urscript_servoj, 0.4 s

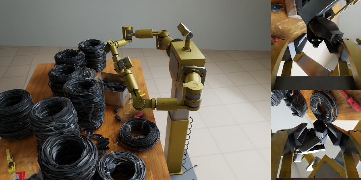R joints -7 56 14 -66 133 68 63, 406 -24 330, -24 83 -50, -52 -54 -66, 47. L joints 2 85 -43 -66 -96 91 -56, 370 -18 337, -26 -66 -70, -28 -64 71, 44. Camera 492 1559 1326, -9 -82 -56, -99 11 0
servoj([-0.1290, 0.9746, 0.2427, -1.1596, 2.3231, 1.1927, 1.1074]) # right
rq_move(123) # right
servoj([0.0395, 1.4915, -0.7466, -1.1528, -1.6737, 1.5951, -0.9715]) # left
rq_move(130) # left

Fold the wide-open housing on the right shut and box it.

servoj([-0.1289, 0.9726, 0.2421, -1.1649, 2.3215, 1.1858, 1.1102]) # right
rq_move(250) # right
servoj([0.0380, 1.4909, -0.7466, -1.1528, -1.6728, 1.5967, -0.9683]) # left
rq_move(157) # left
